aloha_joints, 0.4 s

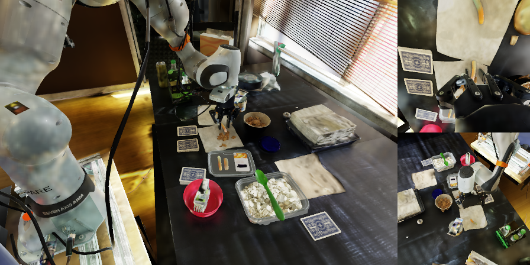R joints 31 41 -19 -111 22 147 106, 600 120 19, 0 0 -100, 95 -30 -1, 36. Camera 143 -413 572, 40 65 -65, 84 -54 -2
[0.533, 0.712, -0.331, -1.934, 0.381, 2.566, 1.843, 0.41]

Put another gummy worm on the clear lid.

[0.530, 0.720, -0.330, -1.930, 0.379, 2.568, 1.850, 0.40]
